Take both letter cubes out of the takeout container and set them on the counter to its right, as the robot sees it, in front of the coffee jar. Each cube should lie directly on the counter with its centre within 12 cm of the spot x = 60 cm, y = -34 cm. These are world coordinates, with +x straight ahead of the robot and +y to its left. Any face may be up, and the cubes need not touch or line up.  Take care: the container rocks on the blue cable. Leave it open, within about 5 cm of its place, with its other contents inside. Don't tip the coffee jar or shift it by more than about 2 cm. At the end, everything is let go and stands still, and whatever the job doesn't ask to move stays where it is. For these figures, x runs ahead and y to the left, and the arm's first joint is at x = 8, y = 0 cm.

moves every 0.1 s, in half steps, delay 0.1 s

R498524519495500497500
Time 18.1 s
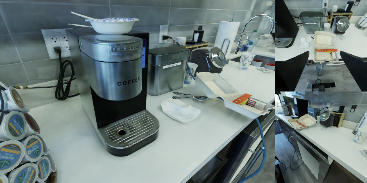C529 R622521352458564564584500555086

R504586567485498491500
R523666616472494488500
R554728633464492488500
R581742610462494497500
R587712567468496504500
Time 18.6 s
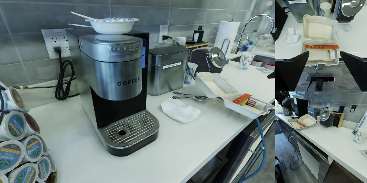C529 R632563375460580545582508557086

R563640530481498507500
R527556508493498504500
R507510502
hold
hold
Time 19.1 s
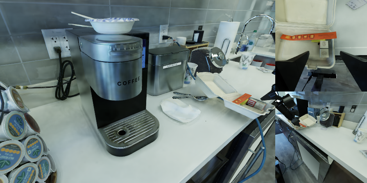C529 R640580379457582538581516557086

hold
R500506502502500500460
R499516502500500500460
R499522502500500500467
R498524500500500500488
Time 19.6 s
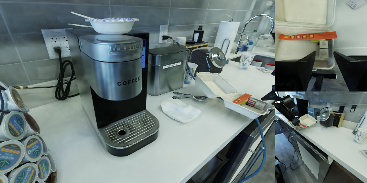C529 R640582379457582538581516557031

R498526499500500500506
R498526499
R498522499
R498518499
R498514499500500500495
